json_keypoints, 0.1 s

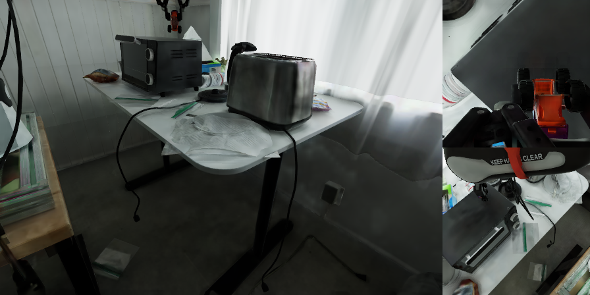R 589 220 285, 1 2 -100, -78 63 1, 52. Camera 119 -658 250, 56 67 -48, 78 -63 3
{"arm": {"points": [587.7, 217.4, 404.8, 616.4, 197.3, 284.5, 560.6, 242.5, 285.1]}}

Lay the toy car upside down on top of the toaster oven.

{"arm": {"points": [594.0, 221.5, 404.9, 605.9, 211.7, 284.9, 580.9, 231.2, 285.0]}}
